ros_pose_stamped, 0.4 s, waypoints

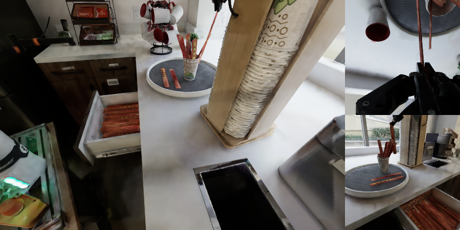R 804 -109 359, 56 21 -80, -17 98 14, 4. Camera 282 -508 416, 46 57 -68, 79 -62 1
pose: {position: {x: 0.8042, y: -0.1090, z: 0.3594}, orientation: {x: -0.058, y: 0.948, z: 0.093, w: 0.300}}
gripper: {position: 0.0044}

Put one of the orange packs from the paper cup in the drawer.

pose: {position: {x: 0.6392, y: -0.0565, z: 0.3092}, orientation: {x: -0.222, y: 0.953, z: 0.058, w: 0.199}}
gripper: {position: 0.0000}
